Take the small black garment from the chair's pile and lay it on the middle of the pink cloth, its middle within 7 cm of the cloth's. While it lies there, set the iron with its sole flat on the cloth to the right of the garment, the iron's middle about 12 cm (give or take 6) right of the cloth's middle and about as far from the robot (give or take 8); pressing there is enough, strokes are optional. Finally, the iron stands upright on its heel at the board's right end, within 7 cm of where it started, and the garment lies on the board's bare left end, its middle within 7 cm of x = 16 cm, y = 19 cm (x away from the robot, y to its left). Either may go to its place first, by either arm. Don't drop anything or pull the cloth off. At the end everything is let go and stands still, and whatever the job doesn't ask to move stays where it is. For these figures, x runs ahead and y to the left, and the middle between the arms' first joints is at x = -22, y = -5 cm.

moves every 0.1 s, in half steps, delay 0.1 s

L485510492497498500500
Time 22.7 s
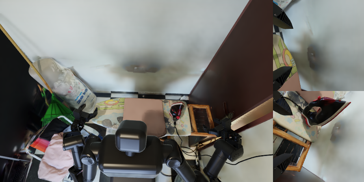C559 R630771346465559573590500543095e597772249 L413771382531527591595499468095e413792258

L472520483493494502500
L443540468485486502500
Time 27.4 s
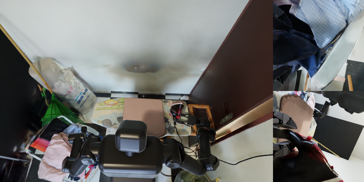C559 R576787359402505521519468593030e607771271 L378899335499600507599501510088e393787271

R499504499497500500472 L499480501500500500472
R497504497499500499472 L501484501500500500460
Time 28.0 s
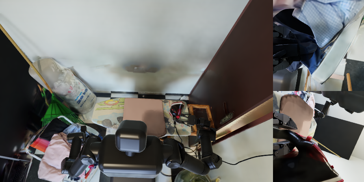C559 R576787359402505521518468593029e609767271 L378894335499600507600500510028e392786269

L499468499503490500478
L499434501516490500478
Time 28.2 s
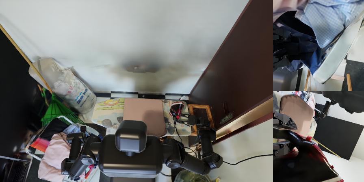C559 R576787359402505521518468593029e610766272 L378892334498600507599501512023e393786267

L497406497524494503478e505466413
Re514480505 L495412490521496503490e501460418
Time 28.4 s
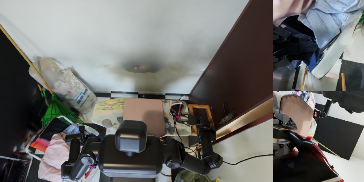C559 R576787359402505521518468593029e610766272 L379885335498599514599500515023e394785262

Re516476506 L491432492519500503490
R500504497 L497464495511500502490
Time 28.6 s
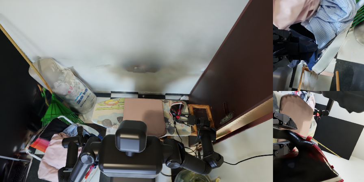C559 R576787359402505521518468593029e611765272 L378876334497598521599500516023e394781254

L500488497
L503498503
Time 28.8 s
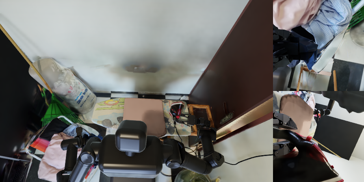C559 R576787359402505521518468593029e612764272 L377874333496597524599500516023e394779250

L500498506
L500498506
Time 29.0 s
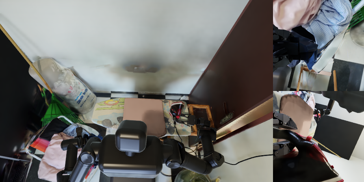C559 R576787359402505521518468593029e612764272 L378874333496597524599500516023e395779250

L502498504
L502498504
L500498503
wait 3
L499480504
L498462509500502500490
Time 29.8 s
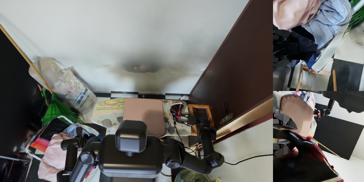C559 R576787359402505521518468593029e612764272 L378873334496597524599500516023e394779250

L495426517499506501490
L493396523499508501490
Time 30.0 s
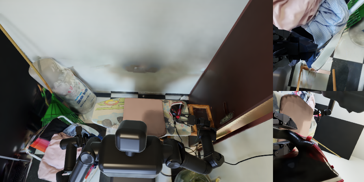C559 R576787359402505521518468593029e612764272 L378868334497597523599499515023e394779251

L489376533503508503490e463486523
Re513480506 L488372532503506503490e432456525
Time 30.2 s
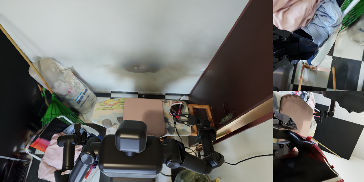C559 R576787359402505521518468593029e612764272 L378857337498597523599499512023e391778253

Re515478508 L482372529502508504490
R500504497 L480368522499508501490e407408530
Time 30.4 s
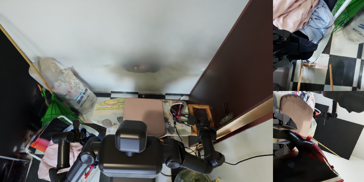C559 R576787359402505521518468593029e613763273 L378844340498597525600499509023e384774255

L489364525499510501490e406388531
L495366530499512504490e414372534
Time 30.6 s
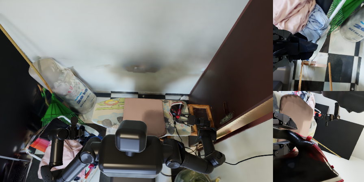C559 R576787359402505521518468593029e613762273 L378831343500597525600498506023e376764258

L513382530499516504490
L529394531497518503490
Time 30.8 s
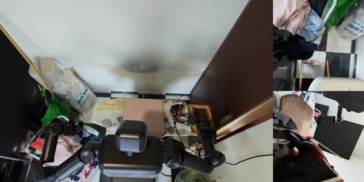C559 R576787359402505521518468593029e613762273 L379817347501597525600499501023e367752262

L553412536497520503490
Re512480508 L568426541499522501490e470422567
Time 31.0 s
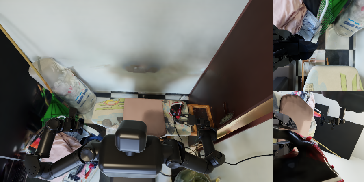C559 R576787359402505521518468593029e613762273 L384806350502597525600499494023e363743268

Re513478509 L592448538499524501490e478436574
R500504497 L606462538500522503490
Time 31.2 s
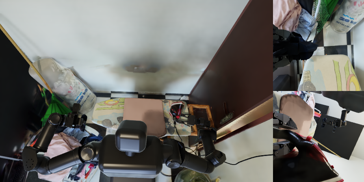C559 R576787359402505521519468593029e614761273 L392799355504597524599499487023e360736275

L618480530499524501490
L621488527499524501490
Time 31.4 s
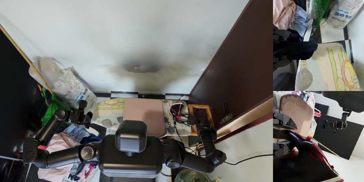C559 R576787359402505521519468593029e614760274 L404795359505597524598500479023e358731284

L623500518497524500490
L625508512497524500490
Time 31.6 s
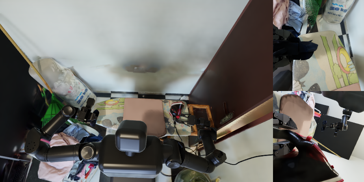C559 R576787359402505521519468593029e614760274 L416793362507597524596500471023e359728295

L628512509499524501490
L627512508499524501490
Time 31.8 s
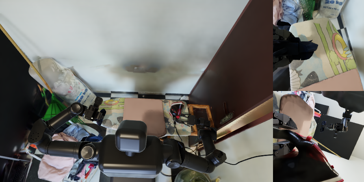C559 R576787359402505521519468593029e614760274 L430794364509597523593500463023e361725307

Re509482508 L625510509497524500490
Re510482509 L625510512497522500490
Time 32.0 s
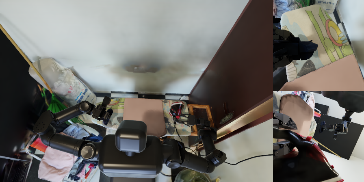C559 R576787359402505521519468593029e614760274 L443795365511597522589500455023e366722319

R501500499 L627510514500522500490
R501496499 L627508514500522500490
